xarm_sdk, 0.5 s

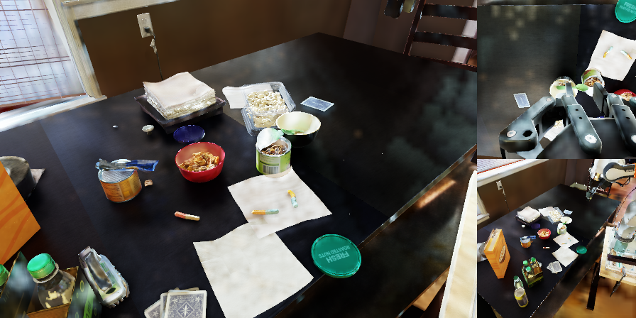R 321 -71 379, 12 -10 -99, 30 95 -6, 32. Camera 219 491 493, 48 -63 -61, -82 -58 -4
arm.set_servo_cartesian([320.9, -70.9, 379.2, -176.3, 8.6, 163.3])
arm.set_gripper_position(306)

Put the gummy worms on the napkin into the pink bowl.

arm.set_servo_cartesian([349.9, -48.9, 310.3, -178.4, 7.1, 155.1])
arm.set_gripper_position(307)
